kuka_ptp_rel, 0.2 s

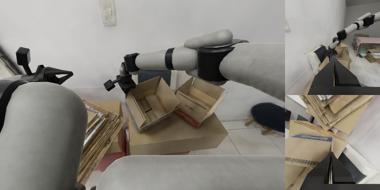R joints -75 -11 -84 -53 6 23 -59, 541 151 199, 9 10 -99, 85 51 13, 2. L joints -26 104 -50 -103 97 -42 -81, 429 333 396, 40 -92 1, -92 -40 -1, 0. Torso joints 681. Base. Camera 64 60 647, 71 -1 -70, 0 -100 1

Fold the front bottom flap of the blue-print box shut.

R: PTP_REL {A1 3.23, A2 -5.10, A3 2.02, A4 9.20, A5 -4.20, A6 -3.58, A7 -3.05}
R: GRIP(0.0)
